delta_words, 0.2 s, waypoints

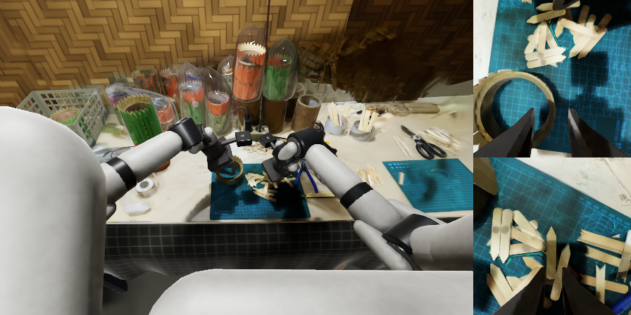R 122 585 499, -17 91 37, 88 -2 48, 15. L -11 542 485, 46 88 9, 16 1 -99, 30. Base. Camera 630, 1 71 70, 100 -1 0

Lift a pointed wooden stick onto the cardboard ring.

R left 5 down 4 away 3 tipaway 0 open 1 L right 1 down 5 tipaway 0 close 1 B500500500
